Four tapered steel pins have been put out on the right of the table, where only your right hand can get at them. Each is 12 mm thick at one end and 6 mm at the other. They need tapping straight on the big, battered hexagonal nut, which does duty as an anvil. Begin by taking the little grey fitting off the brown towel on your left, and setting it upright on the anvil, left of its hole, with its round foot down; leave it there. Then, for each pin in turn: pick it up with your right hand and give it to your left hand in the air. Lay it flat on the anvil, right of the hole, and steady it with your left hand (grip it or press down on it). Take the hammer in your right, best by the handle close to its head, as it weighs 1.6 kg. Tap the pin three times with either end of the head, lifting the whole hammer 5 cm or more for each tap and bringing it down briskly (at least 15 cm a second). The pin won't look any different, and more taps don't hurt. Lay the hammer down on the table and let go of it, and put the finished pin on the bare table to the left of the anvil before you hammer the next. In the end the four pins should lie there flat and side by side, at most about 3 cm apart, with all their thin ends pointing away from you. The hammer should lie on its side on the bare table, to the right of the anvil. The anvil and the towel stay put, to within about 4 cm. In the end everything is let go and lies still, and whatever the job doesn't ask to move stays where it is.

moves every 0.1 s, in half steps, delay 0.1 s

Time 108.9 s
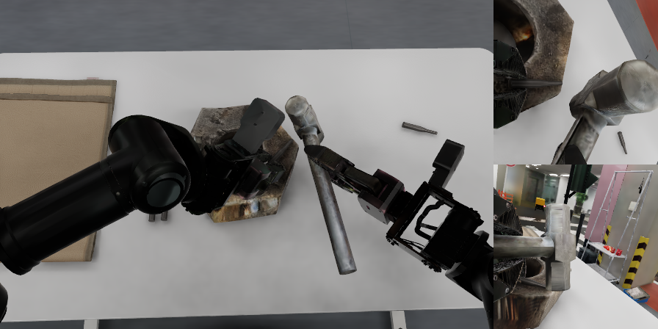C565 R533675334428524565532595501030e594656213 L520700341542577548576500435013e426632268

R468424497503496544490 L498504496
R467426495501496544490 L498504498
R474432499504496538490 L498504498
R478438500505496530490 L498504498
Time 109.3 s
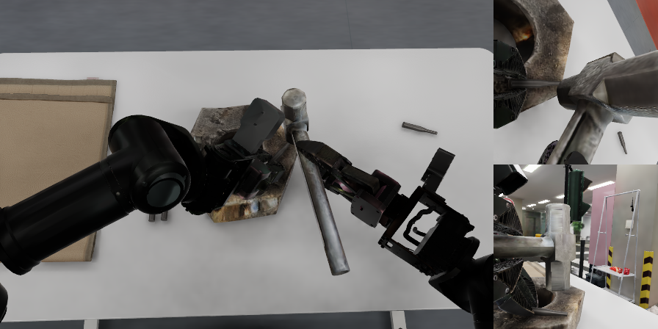C565 R527669332423508563508600497030e591658213 L520700341542577548576500435013e426632268

R488450503506498517490 L498504498
R492452505507500511490 L498504498
R494456505509500507490 L498504498
R496456504509500507490 L498504498
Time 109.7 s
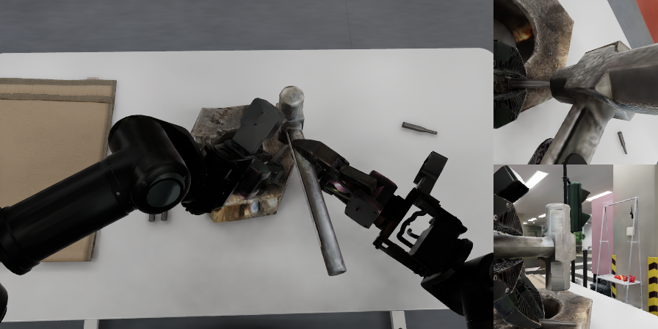C565 R526668332423505563503600496030e590658213 L520700341542577548576500435013e426632268

R496456504509498507490 L498504498
R496456504509498507490 L498504498
R498464504507500505490 L498504498
R500480502 L498504498
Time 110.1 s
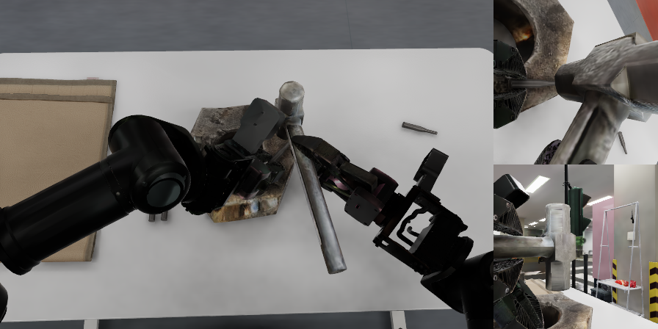C565 R525664332422501563501600499030e590658214 L520700341542577548576500435013e426632268

R502492502 L498504498
L498504498
L498504498
L498504498
L498504498
R506528499 L498504498
R512558497 L498504498
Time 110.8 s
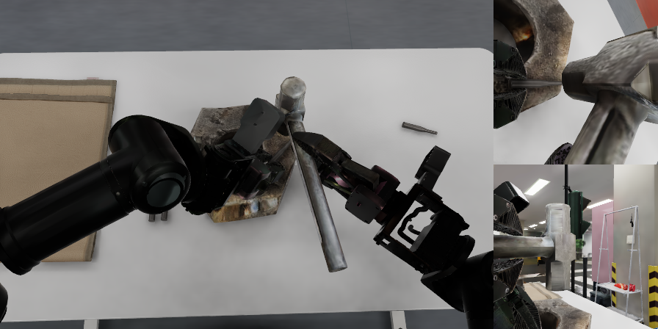C565 R526663332422499563499600501030e590658214 L520700341542577548576500435013e426632268

R510570499 L498504498
R502554498 L498504498
R496550500 L498504498
R496566502 L498504498
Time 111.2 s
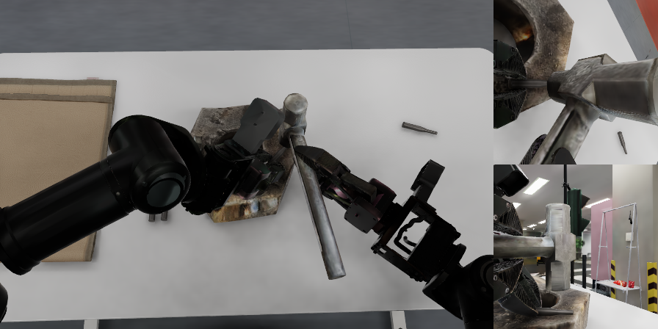C565 R528675332422499563500600501030e589658215 L520700341542577548576500435013e426632268

R496580500 L498504498
R496518500 L498504498
R496464502 L498504498
R498436498 L498504496
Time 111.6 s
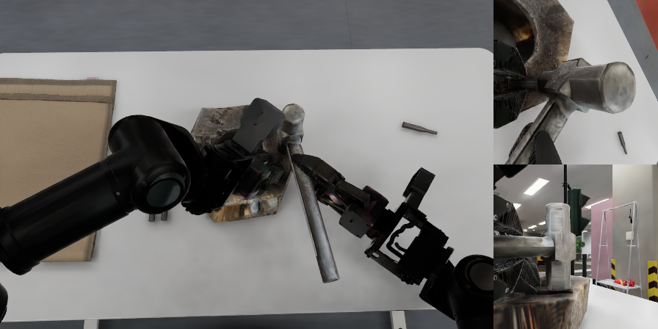C565 R527680332422501563501600499030e589658216 L520700341542577548576500435013e426632268

R498418500 L498504498
R500420500 L498504498
R500426498 L498504498
R500486498 L498504498
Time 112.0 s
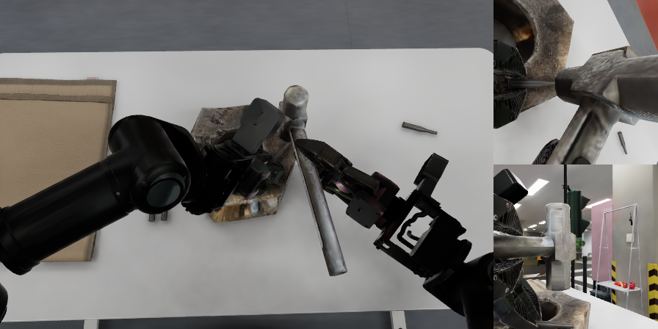C565 R527664332422500563500600499030e590658214 L520700341542577548576500435013e426632268

R500544500e507496505 L498504498
R500572500e507496507 L498504498
R496556498 L498504498
R496548502 L498504498
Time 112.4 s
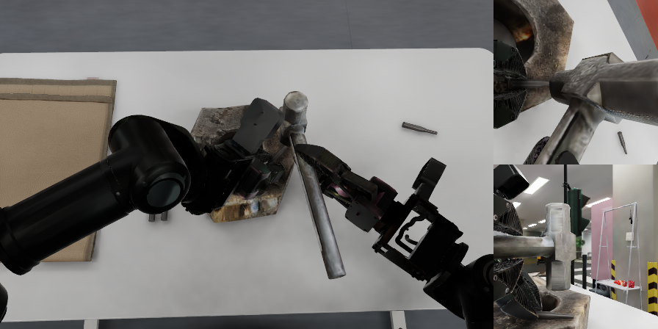C565 R527673332422500563500600500030e590658214 L520700341542577548576500435013e426632268

R498566504 L498504498
R498582502 L498504498
R496518500 L498504498
R496464502 L498504498
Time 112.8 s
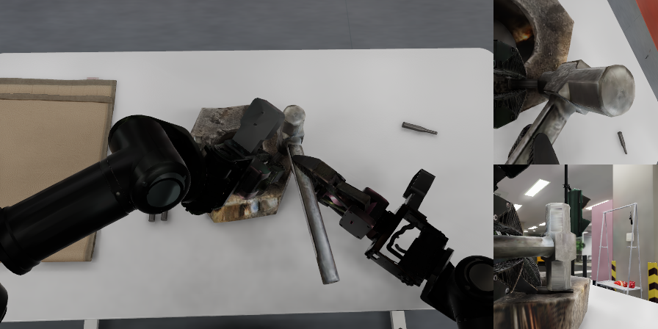C565 R527682333422499563499600500030e590658216 L520700341542577548576500435013e426632268

R498436498 L498504498
R500418500 L498504498
R500420500 L498504498
R500426498 L498504498
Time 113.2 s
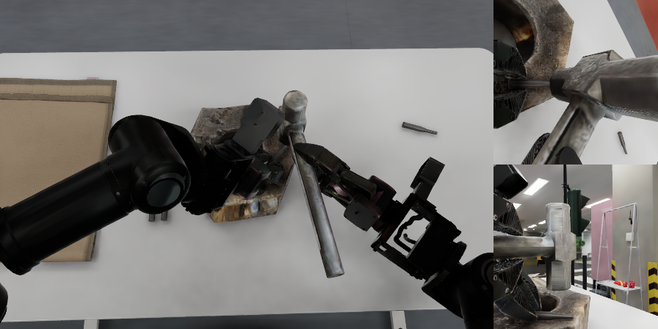C565 R527668332422500563500600499030e590658214 L520700341542577548576500435013e426632268

R500486498 L498504496
R502544500 L498504498
R500572500 L498504498
R496554498 L498504498
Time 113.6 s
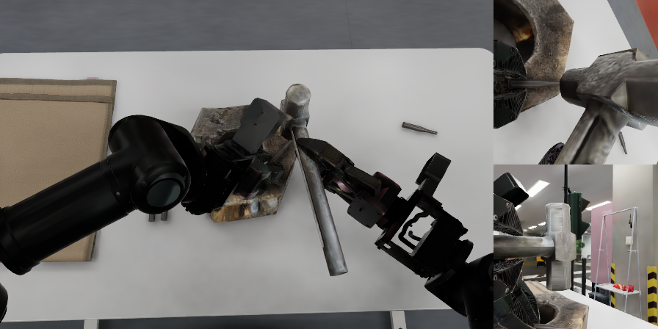C565 R528672332423501563501600499030e590658214 L520700341542577548576500435013e426632268

R494546503 L498504498
R496566502 L498504498
R496582500 L498504498
R496518500 L498504498
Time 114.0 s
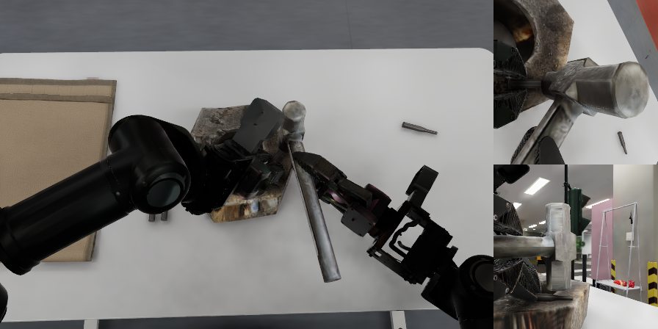C565 R527682332422498563499600501030e590658215 L520700341542577548576500435013e426632268

R498464502 L498504498
R500436498 L498504498
R512440503505500489490 L498504498
R526462503506502477490 L498504496
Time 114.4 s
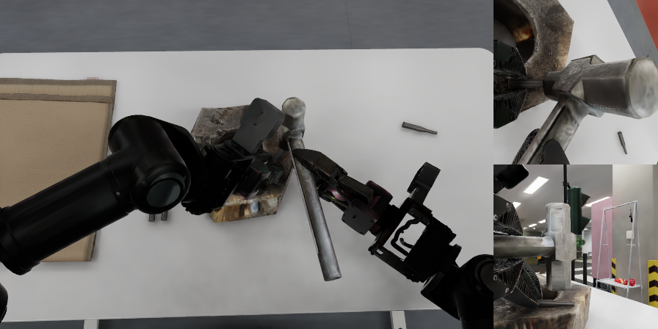C565 R527673332422501563502600501030e591658214 L520700341542577548576500435013e425632268

R535500508504504465490 L491494489
R533514513506506463490 L486484481
R532524515506506459490 L477468470500496498490
R532528515506504459490 L474454465500492496490
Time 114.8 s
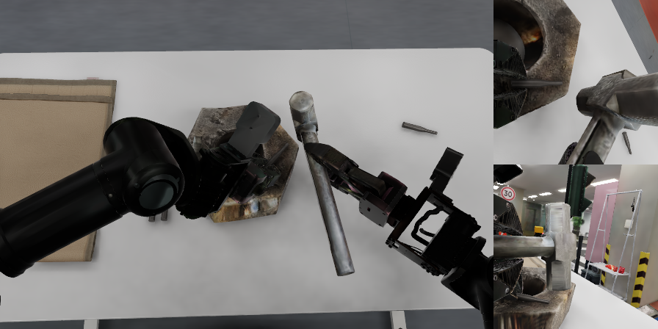C565 R534675334427519565527596503030e595656213 L516699336540579547577500436013e421633266

R534524519506504459490 L472452459501486492490
R534524521506506459490 L471458455501484490490
R532520521508506459490 L467470451499482488490
R530520521508506459490 L465470455501482488490
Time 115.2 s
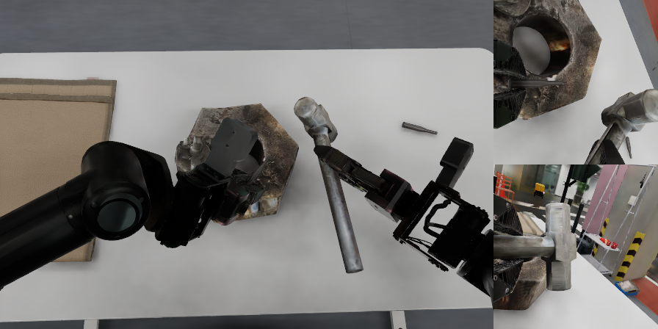C565 R540681337436536568553585505030e598654213 L508694326537578550584495445013e412635258

R532522521508506459490 L458476460501480488490
R533520523508506459490 L454482463499478486490
R535518524508506459490 L448486469499476486490
R535518524510506459490 L445490470499474488490e454508430
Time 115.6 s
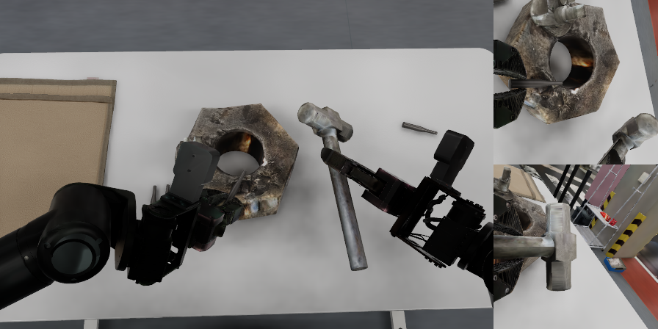C565 R546687339450550571574566506030e600653214 L497694317535577554590488459013e401637246

R537518526510506459490 L443492472499474488490e458504428
R537518524508506459490 L445492472499474486490
R537518524510506459490 L440496484501476488490
R537518526510508459490 L441500492501480490490
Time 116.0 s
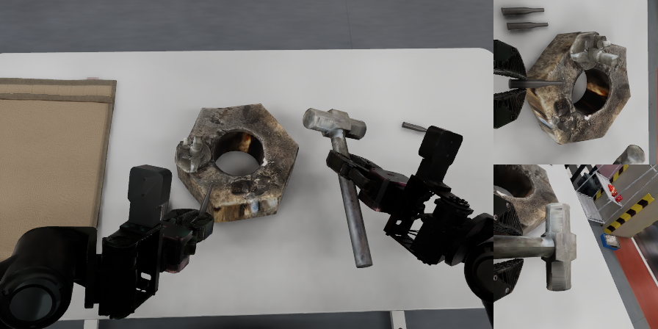C565 R552693342466559574590543507030e600653216 L485695310530576557595480476013e392636233

R530530521510508459490 L440506506499482492490
R524538520510506461490 L442510518501484492490
R516550514508506463490 L438514527501484492490
R513560513508508463490 L434518527501484494490
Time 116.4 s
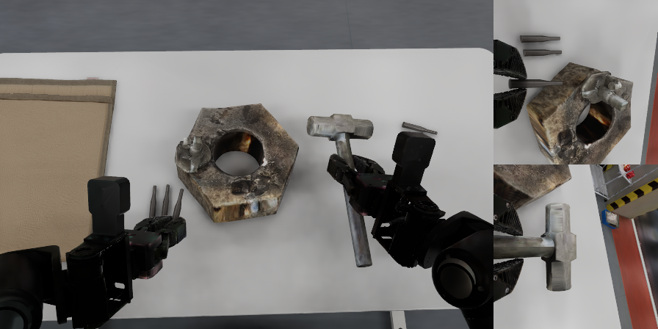C565 R555705344486562577599516505030e598654218 L471701311527576559596474489013e386630225

R513556511509508467490 L437516529501486494490
R511546511507506473490 L437518529501486494490
R515530512506506483490 L435516531502486496490
R520518516507506489490 L435518529502486496490
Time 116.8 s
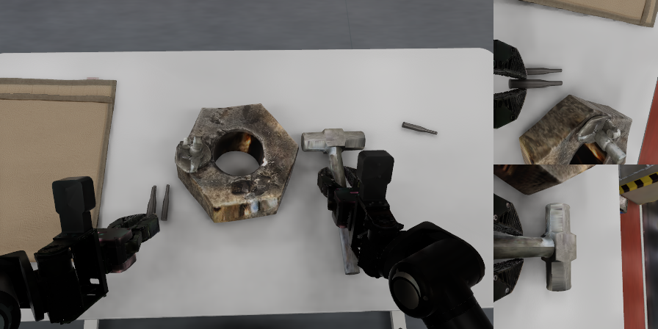C565 R554715343494563578600503504030e595656219 L459706314525576560596471496013e384628222

R520508516507504493490 L457524533502488496490
R520506514505504493490 L479532534502492496490
R521506508503504492525 L503526528504496496490
R521506504503504492525 L506520521e520530498
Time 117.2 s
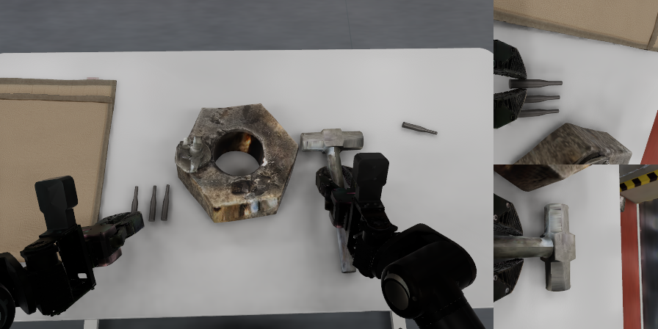C565 R554716345495561579600503504031e594656219 L453714318523576560595470502013e384629221

R520508500501504492523 L512508517
R519518492497504492510 L509502513
R519520492497504492500 L503498510502500500514
R521518494499504492500 L501496506502500500506
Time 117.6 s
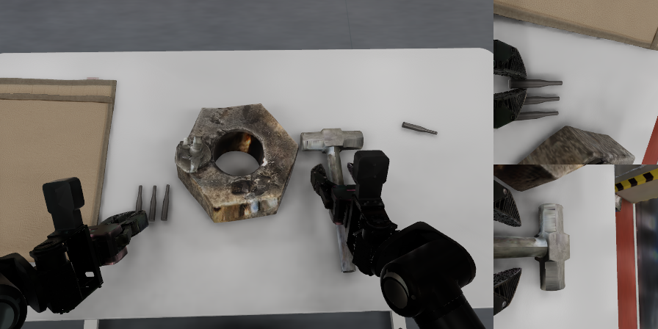C565 R555715346496559580600502503054e594656219 L455716319523575561595469502013e386633221

R515502488 L501496506502500500505
R508484483 L497498506
R505470489 L494482503
R508468495 L490466501
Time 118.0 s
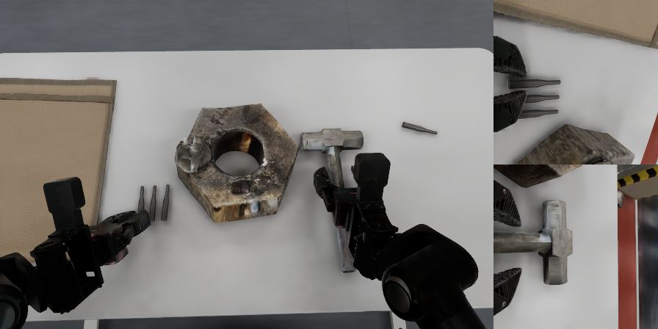C565 R556712344497560580600501503054e595656218 L455716318523576561595469502018e386631221

R507462493 L490442501
R507454493 L492422505
R518458496 L492428505
R530466497 L497438506
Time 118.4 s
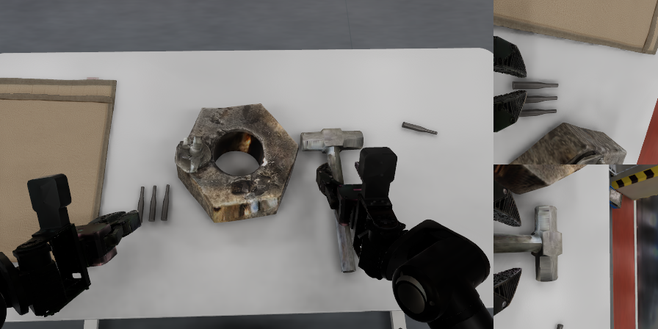C565 R556704343497560580600501503054e597654217 L452706316523576560595470502018e382626220

R528484497 L501460510
R516496498 L503474514
R506504497 L503484512
R506502499 L503484512
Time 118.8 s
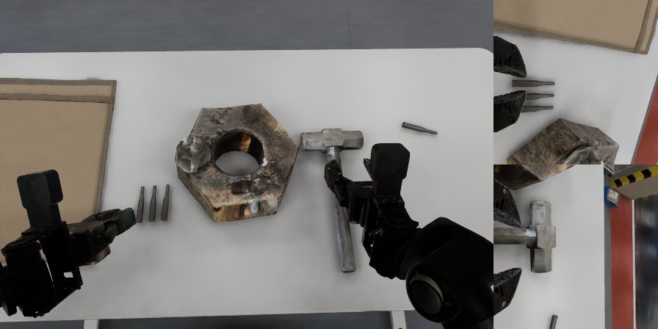C565 R559702342497560580600501503054e599653217 L451704316523576561595470502018e380622219

R506502499 L505484514
R506502499 L505482514
R506502499 L505486510
R504500500 L503492506
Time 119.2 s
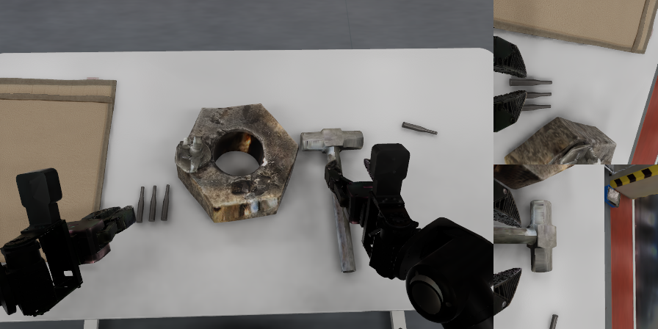C565 R559702342498560580600500503054e599653217 L452702317523575562595469502018e380622219

L500496504
L500496504
hold
hold
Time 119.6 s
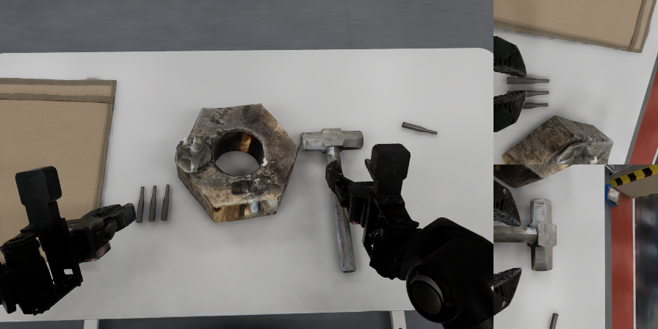C565 R559702342498560580600500502054e599653217 L452701317523575562595469502018e380622219

hold
hold
R513500507498506500482 L500496498500500500510
R526500513498510500482 L500492498500500502510
R545498527498518502485 L499484494500502502508
